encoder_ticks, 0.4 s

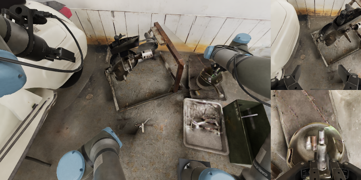R joints -99 -136 -76 -57 87 7, 717 -539 180, 3 -8 -100, -28 -96 7, 24. L joints -46 -53 -110 -85 72 41, 372 340 617, 49 2 -87, 0 -100 -2, 88. Camera 73 0 939, 49 10 -87, 11 -99 -5
926,498,1189,1398,3037,2132,24,1530,1443,800,1078,2868,2511,88

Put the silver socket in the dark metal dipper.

926,483,1186,1416,3037,2132,0,1530,1443,800,1078,2868,2511,88
